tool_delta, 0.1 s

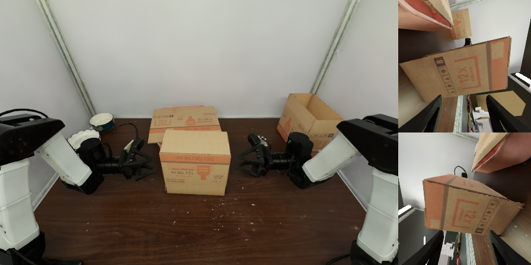R 139 462 405, -100 5 2, 5 97 25, 74. L -163 473 402, 100 1 3, 1 -98 -21, 74. Camera 582, 0 64 77, 100 0 0

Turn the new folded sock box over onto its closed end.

R502497505504499499501 L499504499499500502501
